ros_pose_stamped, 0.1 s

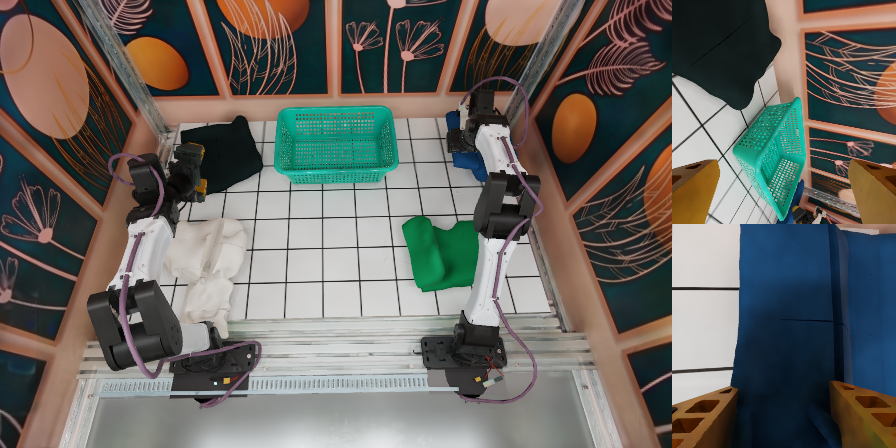R 578 -386 100, 53 -12 -84, -2 -99 13, 51. L 411 331 225, 88 -22 -43, 40 -14 90, 78. Camera -165 5 946, 49 0 -87, -2 -100 -1
right_pose: {position: {x: 0.5782, y: -0.3856, z: 0.1002}, orientation: {x: 0.960, y: 0.006, z: 0.274, w: 0.066}}
right_gripper: {position: 0.0509}
left_pose: {position: {x: 0.4113, y: 0.3312, z: 0.2246}, orientation: {x: 0.676, y: 0.506, z: 0.337, w: 0.416}}
left_gripper: {position: 0.0783}

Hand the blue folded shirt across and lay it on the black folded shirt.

right_pose: {position: {x: 0.5550, y: -0.3826, z: 0.1950}, orientation: {x: 0.951, y: -0.002, z: 0.307, w: 0.029}}
right_gripper: {position: 0.0352}
left_pose: {position: {x: 0.3941, y: 0.2774, z: 0.2583}, orientation: {x: 0.692, y: 0.460, z: 0.303, w: 0.467}}
left_gripper: {position: 0.0845}
